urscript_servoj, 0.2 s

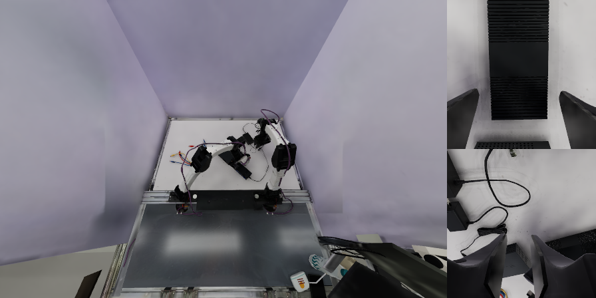R joints 6 110 97 -77 7 78, 357 -249 123, 3 -11 -99, -95 -32 0, 24. L joints -51 135 115 -67 43 83, 220 -112 56, -51 -45 -73, -69 72 3, 88. Camera -171 11 954, 52 0 -86, -1 -100 -1
servoj([0.1072, 1.9176, 1.7016, -1.3354, 0.1166, 1.3567]) # right
rq_move(188) # right
servoj([-0.8985, 2.3507, 2.0016, -1.1754, 0.7520, 1.4471]) # left
rq_move(7) # left

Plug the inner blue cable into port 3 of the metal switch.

rq_move(186) # right
servoj([-0.8323, 2.1167, 1.7942, -1.0183, 0.7275, 1.2587]) # left
